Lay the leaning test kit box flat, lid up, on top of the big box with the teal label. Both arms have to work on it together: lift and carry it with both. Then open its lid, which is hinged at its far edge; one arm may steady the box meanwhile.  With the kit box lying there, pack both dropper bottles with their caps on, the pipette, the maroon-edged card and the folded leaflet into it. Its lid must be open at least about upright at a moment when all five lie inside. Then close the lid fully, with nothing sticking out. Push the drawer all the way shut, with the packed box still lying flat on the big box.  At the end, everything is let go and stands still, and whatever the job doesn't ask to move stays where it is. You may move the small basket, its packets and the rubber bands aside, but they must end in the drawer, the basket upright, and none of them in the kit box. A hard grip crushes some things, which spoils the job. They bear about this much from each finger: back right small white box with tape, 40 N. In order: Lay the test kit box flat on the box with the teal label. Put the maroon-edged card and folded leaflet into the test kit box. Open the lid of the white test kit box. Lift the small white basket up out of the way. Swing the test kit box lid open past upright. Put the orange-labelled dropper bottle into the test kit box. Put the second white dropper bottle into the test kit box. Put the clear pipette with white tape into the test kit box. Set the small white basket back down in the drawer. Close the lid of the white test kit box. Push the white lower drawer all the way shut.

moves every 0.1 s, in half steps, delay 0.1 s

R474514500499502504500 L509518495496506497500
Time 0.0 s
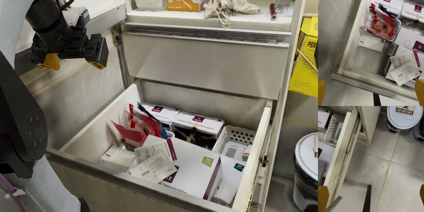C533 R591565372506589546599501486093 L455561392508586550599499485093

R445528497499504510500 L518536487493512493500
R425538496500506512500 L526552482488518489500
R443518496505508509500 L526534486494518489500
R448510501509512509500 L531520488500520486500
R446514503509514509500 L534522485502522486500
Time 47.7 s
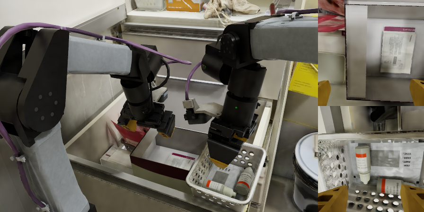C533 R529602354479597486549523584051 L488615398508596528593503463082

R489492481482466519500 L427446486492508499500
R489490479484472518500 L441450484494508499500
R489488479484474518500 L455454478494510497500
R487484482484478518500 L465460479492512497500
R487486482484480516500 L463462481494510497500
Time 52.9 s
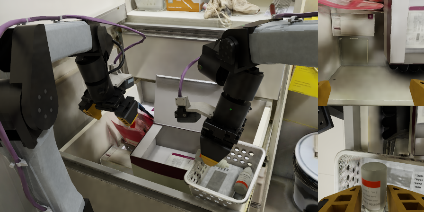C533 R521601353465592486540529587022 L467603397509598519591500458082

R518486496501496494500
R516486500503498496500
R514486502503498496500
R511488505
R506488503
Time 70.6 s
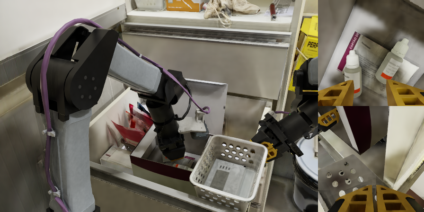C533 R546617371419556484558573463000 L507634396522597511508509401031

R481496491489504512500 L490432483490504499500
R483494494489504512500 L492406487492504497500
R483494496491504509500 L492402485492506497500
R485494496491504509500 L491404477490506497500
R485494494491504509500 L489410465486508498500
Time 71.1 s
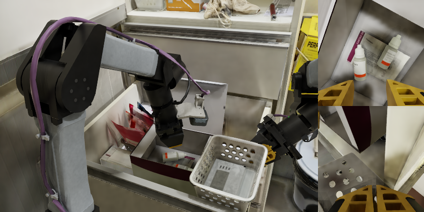C533 R545617369418555483556573462000 L507620396522597510505509401031

R487494496491504509500 L488418459484508500500
R489496493493502507500 L500426441484514498500
R491496493493502507500 L510434424483520496500
R491498493495500505500 L518442411483522496500
R493500493495498505500 L531448403485526494500
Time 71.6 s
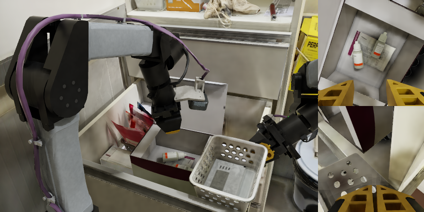C533 R544616370416553485554574460000 L507608391522597505499506400031

R493500493494498503500 L537454400485528492500
R493500493494498503500 L535458400485528492500
R493500493494498503500 L535462400485528494500
R493500493494498503500 L535462398485528494500
R495500493494498503500 L535462400485528494500
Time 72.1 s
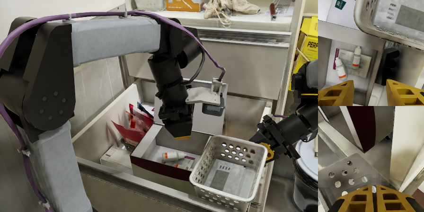C533 R544616370416552485554574459000 L514601375525597497481502402031

R495500493494498503500 L535468400483526494500
R495500493494498503500 L535474400481526494500
R495502493 L532482407481522496500
R495502493 L529500417478518501500
R495502493 L525514430478512505500
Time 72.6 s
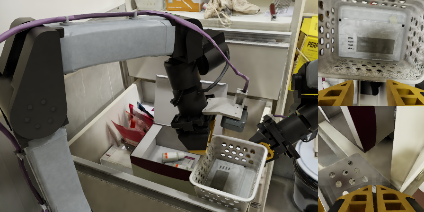C533 R544616370416552485553574459000 L522598359525596487462497407031

R495502493 L520524441477508507500
R495502493 L512524456479502509500
R495502493 L509532462477500511500
R495502493 L507534465478500513500
R495502493 L509536462478502513500
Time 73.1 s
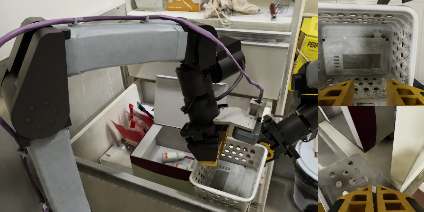C533 R544616370416552485553574459000 L526600351522595480455492411031

R495502493 L507534465479500511500
R495502493 L506530467481500511500
R495502493 L506528469481498509500
R495502493 L506532469481500511500
R495502493 L506534469481498511500
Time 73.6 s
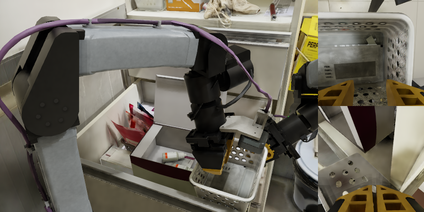C533 R544616370416552485553574459000 L528603349519595476453487413031

R495502493 L504530471483498510500
R495502493 L503524475485498508500
R495502493 L499522480485496508500
R495502493 L500522482485496508500
R495502493 L500522482485496508500
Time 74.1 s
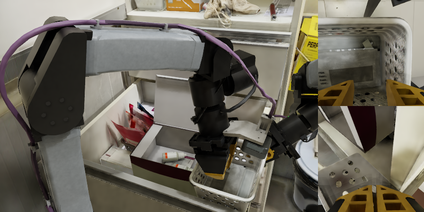C533 R544616370416552485553574459000 L529604347518595474452485413031

R495502493 L500520482487496506500
R495502493 L498516484489496506500
R495502493 L496510488492498503500
R495502493 L499506492
R495502493 L499504496
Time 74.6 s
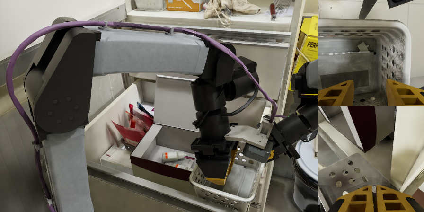C533 R544616370416552485553574459000 L529607345516594469454479414031

R495502493
R495502493
R495502493
R495502493
R495502493 L515512490496500503494
R495502493 L534524479491500505494
R495502493 L547534473487500506488
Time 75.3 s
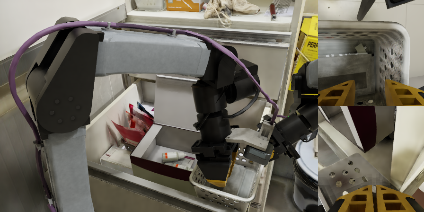C533 R544616370416552485553574459000 L529608344514593467455476414027

R495502493 L554530479488500502488
R495502493 L549512489492498497489
R495502493 L540506497497498492492
R495502493 L531506504501498492494
R495502493 L523504507501498492495
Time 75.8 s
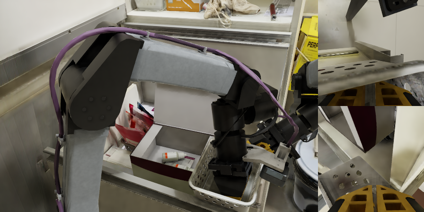C533 R544616370416552485553574459000 L534616339508591459456467417004

R495502493 L517510508501498494500
R495502493 L513512504
R495502493 L509516505
R495502493 L504518503
R495502493 L503520504500500498504
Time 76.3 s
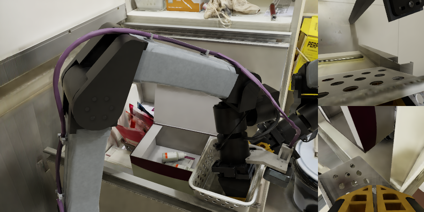C533 R544616370416552485553574459000 L536618339511591460455468416000

R495502493 L501520504
R495502493 L503514504
R495502493 L501512506
R495502493 L501510506
R495502493 L499512508
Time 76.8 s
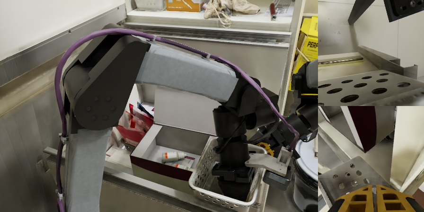C533 R544616370416552485553574459000 L536620339511591459455468417000

R495502493 L499512508
R495502493 L499510508
R495502493 L499510508
R495502493 L499510508
R495502493 L499510508
R495502493 L499510506
R495502493 L499510504
R495502493 L499510504
R495502493 L499510504
R495502493 L497510506
R495502493 L497510506502500502490
R495502493 L497510508
R495502493 L499510510502500500514
R495502493 L502508514504500499511
R495502493 L502506516504500499519
R495502493 L505508522506502501511
R495502493 L503508522506502503518
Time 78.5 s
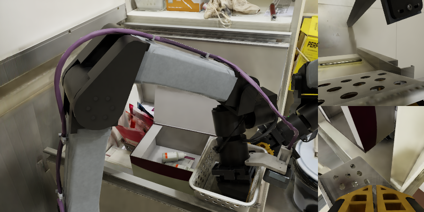C533 R544616370416552485553574459000 L537619339513589457456466417017

R495502493 L503508524508502503512
R495504493 L503508524507504505516
R497504492 L501510522507504505511
R497504492 L498510518505504505510
R497504492 L496508515505504505505
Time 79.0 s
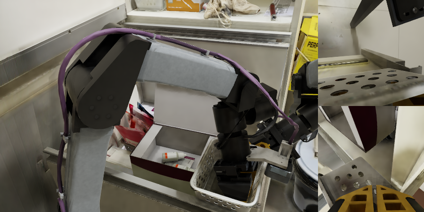C533 R544616370416551485553574459000 L539618341515590458456468416041

R497504492 L496508513505504505500
R497504492 L495508511505504507500
R497504492 L496484513505504505500
R497504492 L498460514505504505500
R497504492 L495440521511504505500
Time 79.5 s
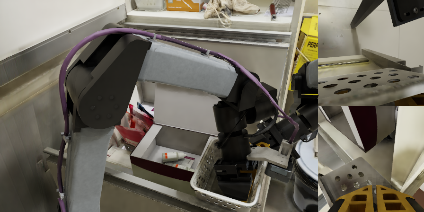C533 R544616370416551485553574459000 L539618341514590458456468416045

R497504492 L489422524516504500500
R497504492 L475436528526504497500
R497504492 L464448529531504494500
R497504492 L462452529535504489500
R497504492 L469460526529504490500
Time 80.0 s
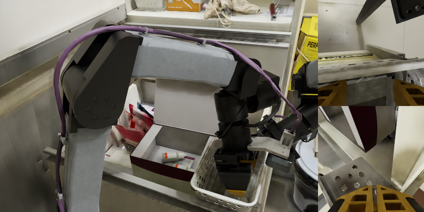C533 R544616370416551485553574459000 L538613344514593466456475414045

R497504492 L482468531529504488500
R497504492 L486474534529502488500
R497504492 L484474534530502486500
R497504492 L487468536530502484500
R497504492 L489464538532502482500
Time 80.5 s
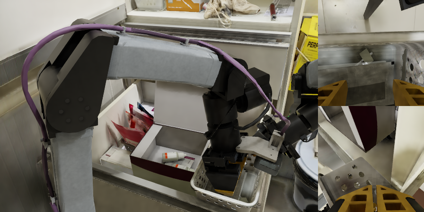C533 R544616370416551485553574459000 L533613346516596475455485412045

R497504492 L493466535528502484500
R497504492 L496468531522502487500
R497504492 L500468528519502489500
R497504492 L499470524517502492500
R497504492 L499470522515502492500
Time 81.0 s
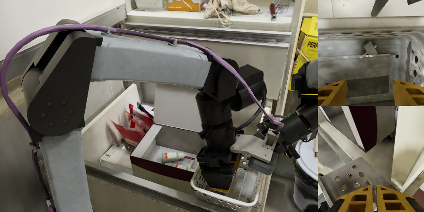C533 R544616370416551485553574459000 L532612348519597482454492412045

R497504492 L499470520513502492500
R497504492 L498472518511502492500
R497504492 L500478514507500493500
R497504492 L503486508505500495500
R497504492 L504492503
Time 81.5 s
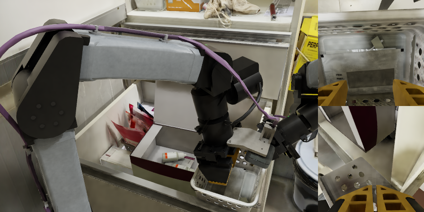C533 R544616370416551485553574459000 L531609350522597487453499412045

R497504492 L504496501
R497504492 L504496499
R497504492 L504496499
R497504492 L504496499
R497504492 L504496499
R497504492 L504496499
R497504492 L504496499
R497504492 L504498499
R497504492
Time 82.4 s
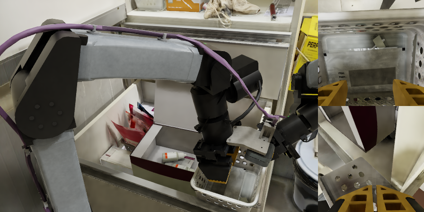C533 R544616370416551485553574459000 L532608351522597488453500412045

R497504492
R497504492
R497504492 L516510482498498500495
R497504492 L532518467498498500495
R497504492 L548528455498496500494
R497504492 L554538450498494500494
R497504492 L540552468498492502494
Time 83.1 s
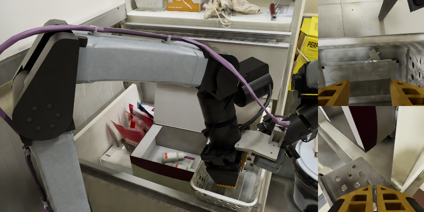C533 R544616370416551485553574459000 L536608345524596488451501413038

R497504492 L524564487499490504494
R497504492 L508572499499490508494
R497504492 L496582499497492510500
R497504492 L492582497496494513500
R497504492 L490576497497496510500
